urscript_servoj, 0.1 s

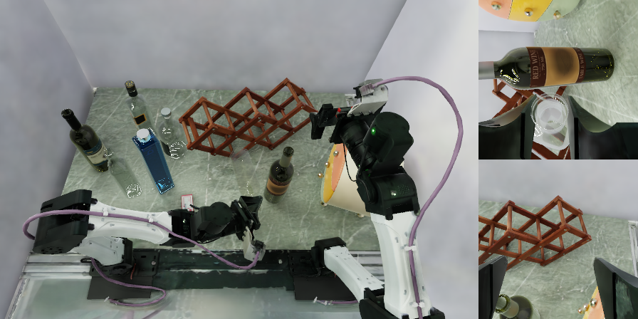R joints 10 49 77 -35 0 0, 267 -257 421, 98 17 -11, 17 -99 0, 87. L joints -82 80 39 22 -13 71, 129 -96 177, 36 -88 -31, -35 18 -92, 29. Camera -191 -10 947, 52 -4 -85, 0 -100 4
servoj([0.1733, 0.8596, 1.3466, -0.6100, 0.0006, -0.0039]) # right
rq_move(0) # right
servoj([-1.4284, 1.3979, 0.6893, 0.3772, -0.2255, 1.2385]) # left
rq_move(170) # left

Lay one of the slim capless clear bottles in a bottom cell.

servoj([-1.4526, 1.4473, 0.6388, 0.5805, -0.3121, 1.4454]) # left
rq_move(255) # left
